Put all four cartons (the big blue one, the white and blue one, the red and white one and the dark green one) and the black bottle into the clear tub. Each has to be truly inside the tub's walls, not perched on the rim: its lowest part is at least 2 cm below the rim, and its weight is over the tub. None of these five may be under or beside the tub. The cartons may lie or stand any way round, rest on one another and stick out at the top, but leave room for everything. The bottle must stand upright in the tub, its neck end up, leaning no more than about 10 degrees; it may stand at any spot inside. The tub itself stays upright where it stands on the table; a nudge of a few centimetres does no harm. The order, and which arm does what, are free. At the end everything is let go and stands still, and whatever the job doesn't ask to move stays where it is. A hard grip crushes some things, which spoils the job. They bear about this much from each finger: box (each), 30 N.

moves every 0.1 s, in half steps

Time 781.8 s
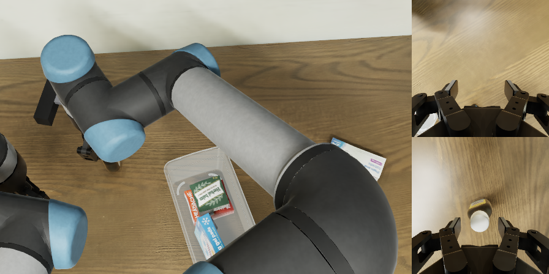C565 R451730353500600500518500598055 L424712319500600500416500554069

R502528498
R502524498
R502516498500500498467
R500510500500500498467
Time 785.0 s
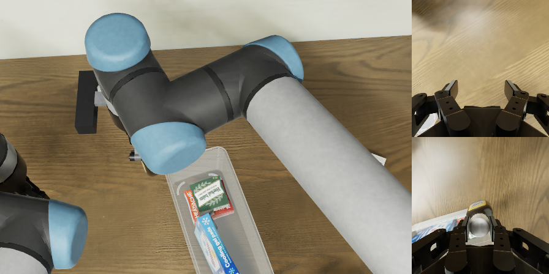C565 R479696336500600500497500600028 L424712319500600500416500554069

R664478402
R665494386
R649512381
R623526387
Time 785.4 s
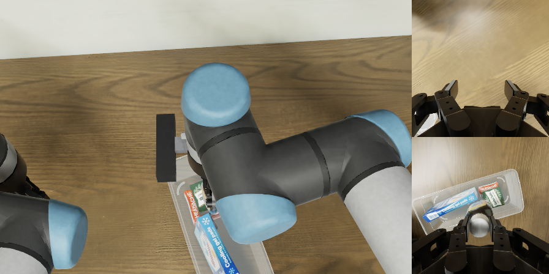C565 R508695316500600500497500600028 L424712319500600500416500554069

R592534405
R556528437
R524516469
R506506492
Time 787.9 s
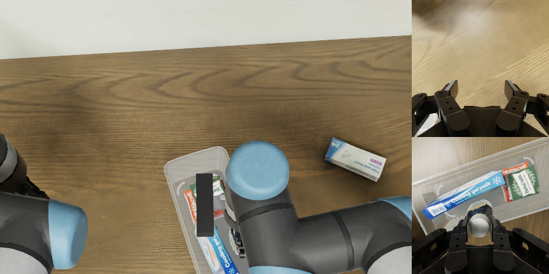C565 R518719305500600499498501600028 L424712319500600500416500554069

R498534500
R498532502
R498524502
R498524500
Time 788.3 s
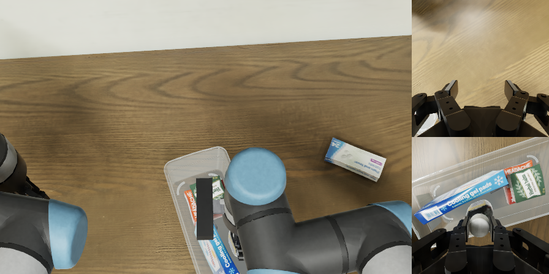C565 R518724305500600499498501600028 L424712319500600500416500554069

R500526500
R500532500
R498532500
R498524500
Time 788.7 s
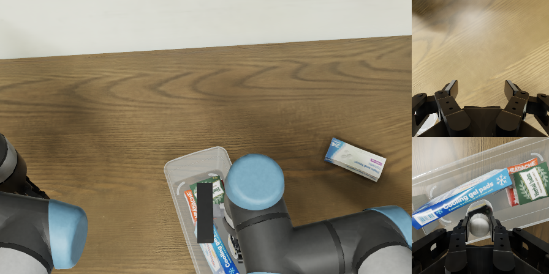C565 R518729305500600499498501600028 L424712319500600500416500554069

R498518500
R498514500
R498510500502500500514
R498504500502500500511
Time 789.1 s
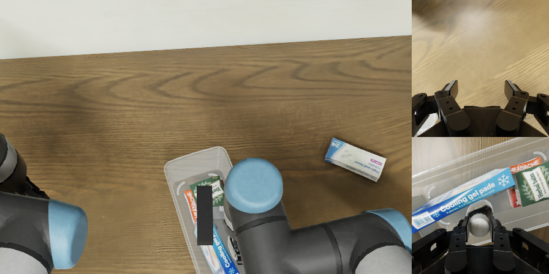C565 R518732305500600500499500600032 L424712319500600500416500554069

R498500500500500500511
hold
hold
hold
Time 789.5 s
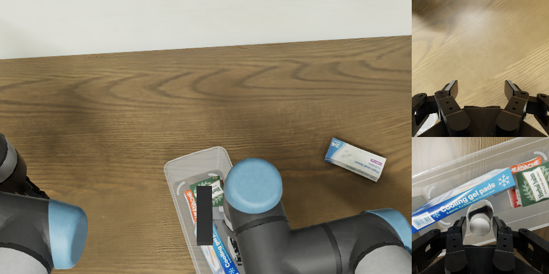C565 R518732305500600500499500600039 L424712319500600500416500554069

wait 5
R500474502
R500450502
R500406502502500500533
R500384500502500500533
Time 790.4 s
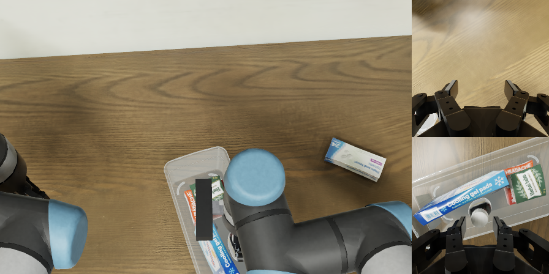C565 R517721305500600500499500600047 L424712319500600500416500554069

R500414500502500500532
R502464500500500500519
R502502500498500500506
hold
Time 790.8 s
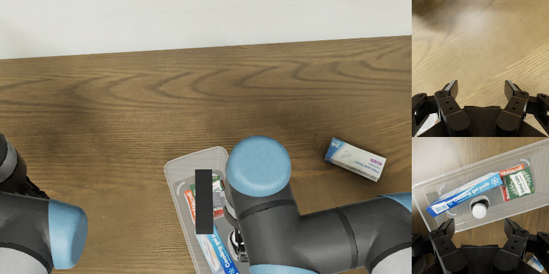C565 R517713305500600500498500600072 L424712319500600500416500554069

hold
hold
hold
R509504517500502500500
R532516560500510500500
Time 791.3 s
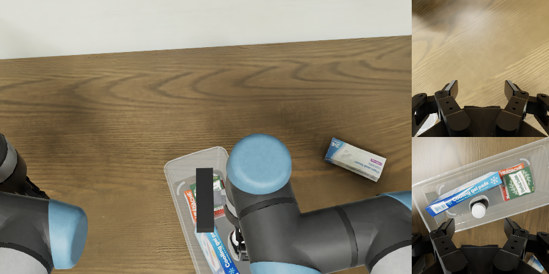C565 R518714307500600500499500600072 L424712319500600500416500554069

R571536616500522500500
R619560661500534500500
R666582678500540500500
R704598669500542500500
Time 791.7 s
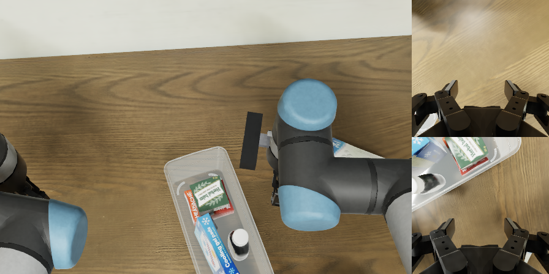C565 R541725334500600500520500598072 L424712319500600500416500554069

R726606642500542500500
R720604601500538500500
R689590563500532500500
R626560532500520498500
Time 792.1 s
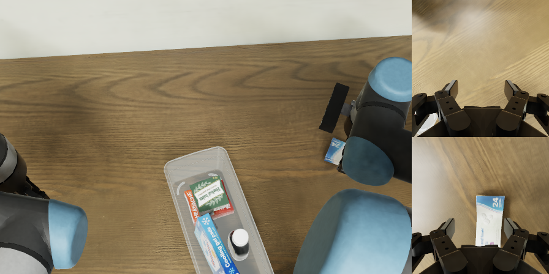C565 R578743352500600500541500591072 L424712319500600500416500554069

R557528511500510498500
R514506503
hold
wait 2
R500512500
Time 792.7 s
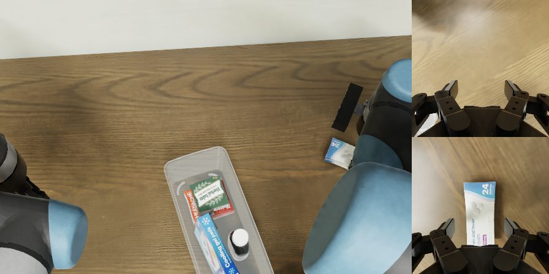C565 R582745353500600500544500590072 L424712319500600500416500554069

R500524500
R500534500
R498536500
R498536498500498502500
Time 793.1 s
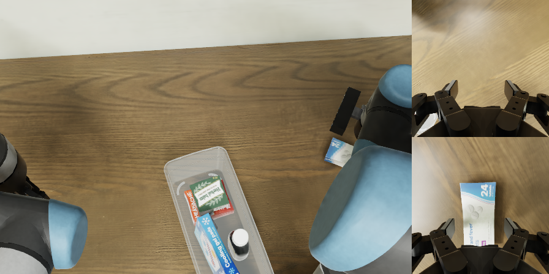C565 R582750353500600500544500590072 L424712319500600500416500554069

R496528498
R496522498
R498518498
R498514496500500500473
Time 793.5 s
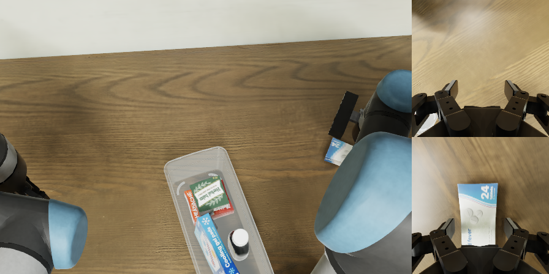C565 R582754354500600500543500590071 L424712319500600500416500554069

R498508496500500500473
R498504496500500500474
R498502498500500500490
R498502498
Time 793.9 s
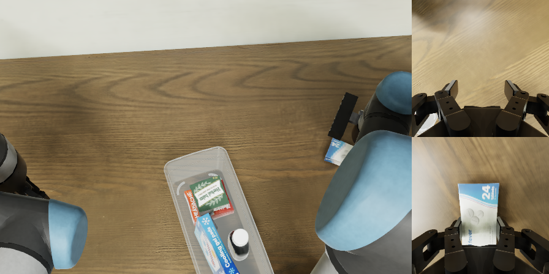C565 R582754353500600501543499590045 L424712319500600500416500554069

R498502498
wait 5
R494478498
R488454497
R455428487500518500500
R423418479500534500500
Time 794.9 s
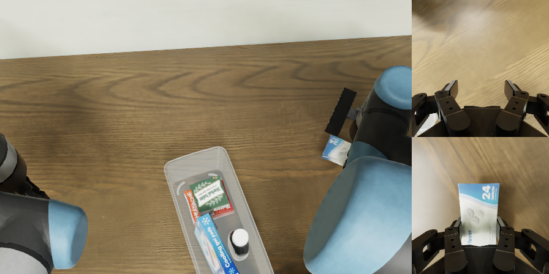C565 R577746351500600500548500588045 L424712319500600500416500554069

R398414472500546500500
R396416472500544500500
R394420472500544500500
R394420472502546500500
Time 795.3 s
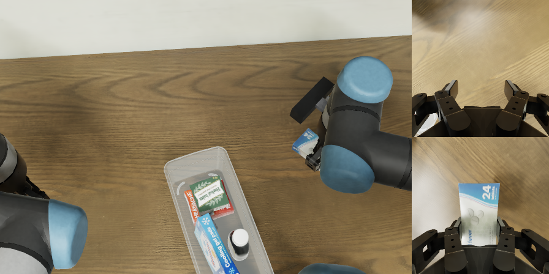C565 R558732346499600499571501570045 L424712319500600500416500554069

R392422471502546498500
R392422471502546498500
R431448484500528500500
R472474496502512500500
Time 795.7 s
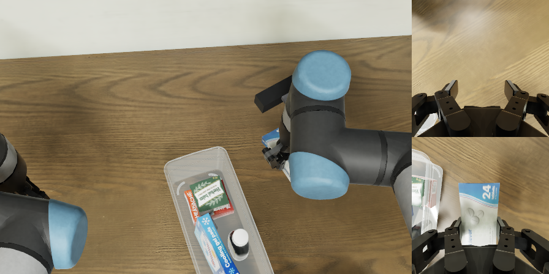C565 R542721341500600500586500552045 L424712319500600500416500554069

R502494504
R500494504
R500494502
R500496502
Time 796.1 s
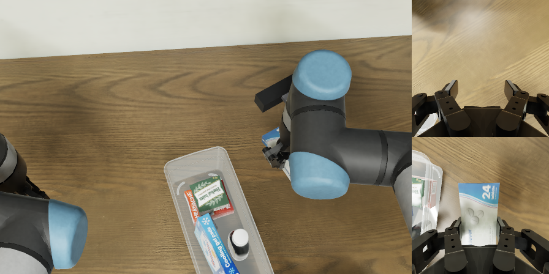C565 R542721341500600500586500552045 L424712319500600500416500554069

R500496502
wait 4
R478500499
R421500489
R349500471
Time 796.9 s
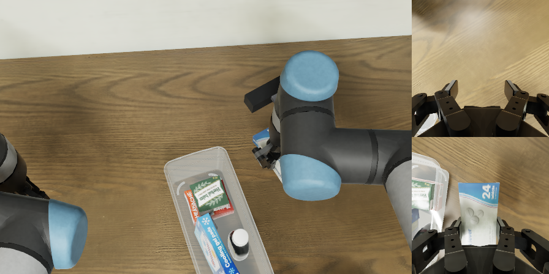C565 R534721340500600501586500552045 L424712319500600500416500554069

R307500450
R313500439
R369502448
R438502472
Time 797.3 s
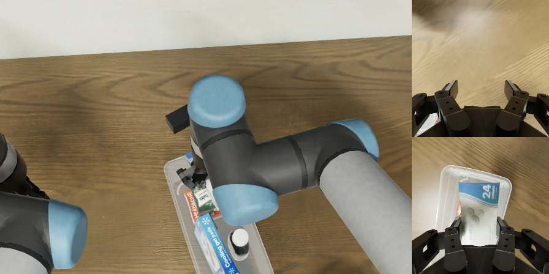C565 R505720331500600501585500552045 L424712319500600500416500554069

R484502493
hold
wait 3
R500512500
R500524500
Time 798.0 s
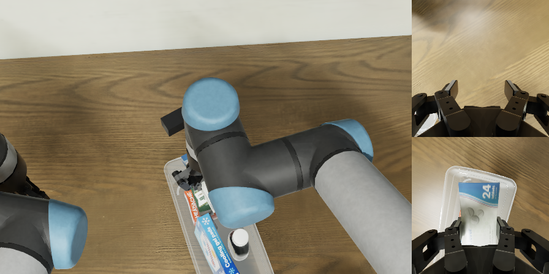C565 R504722330500600501586500552045 L424712319500600500416500554069

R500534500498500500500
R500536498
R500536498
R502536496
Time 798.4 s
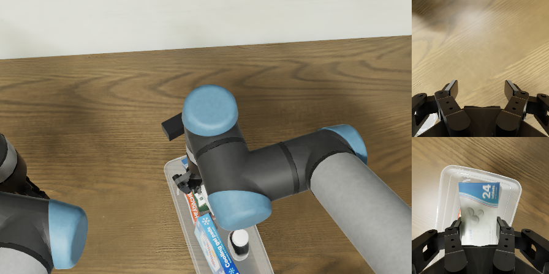C565 R503727331500600500585500552045 L424712319500600500416500554069

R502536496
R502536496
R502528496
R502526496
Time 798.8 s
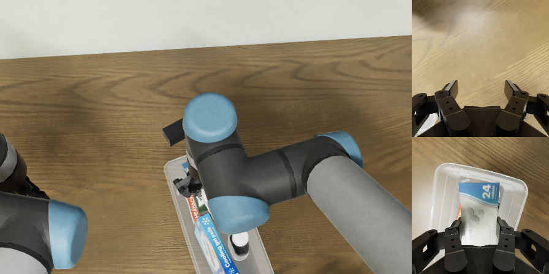C565 R503732331500600500585500552045 L424712319500600500416500554069

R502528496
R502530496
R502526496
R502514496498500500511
